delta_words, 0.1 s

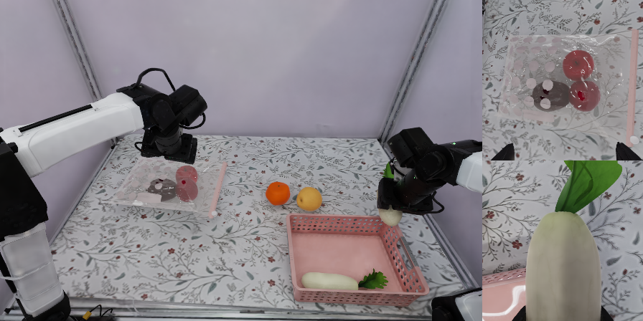R 373 521 435, 8 93 36, 97 1 -23, 49. L -190 442 548, -18 83 53, 98 22 -1, 80. Camera 668, -1 64 76, 100 1 0

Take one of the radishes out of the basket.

R right 7 up 6 away 41 tipaway 2 ccw 3 tipright 2 close 6 L right 0 tipaway 0 open 1
